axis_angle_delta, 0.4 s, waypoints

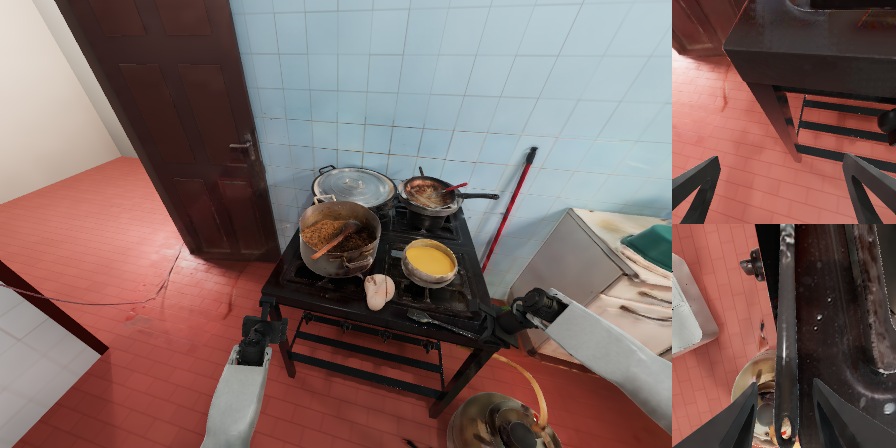R 523 -378 25, 14 31 -94, 91 -40 0, 41. L 589 293 -16, 78 9 -62, -1 -99 -15, 90. Base. Camera 156 58 731, 79 1 -61, 1 -100 0

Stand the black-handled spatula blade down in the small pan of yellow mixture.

right position: 0.0 0.2 -1.0; gripper: 3.9
